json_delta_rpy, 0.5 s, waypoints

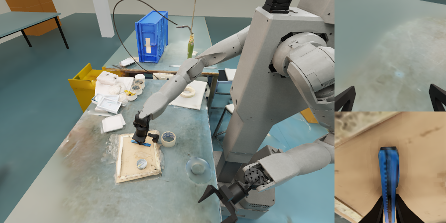R 641 145 21, 17 -3 -98, 16 99 0, 15. L 284 523 151, 77 52 -38, 56 -83 0, 89. Camera 412 736 819, 8 -74 -67, -99 -11 0

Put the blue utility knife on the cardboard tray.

{"right": {"position": {"x": 1.7, "y": -1.3, "z": 1.0}, "rotation": {"roll": -0.2, "pitch": -0.2, "yaw": 0.0}, "grip": 0.12}, "left": {"position": {"x": 0.0, "y": -0.2, "z": -0.2}}}
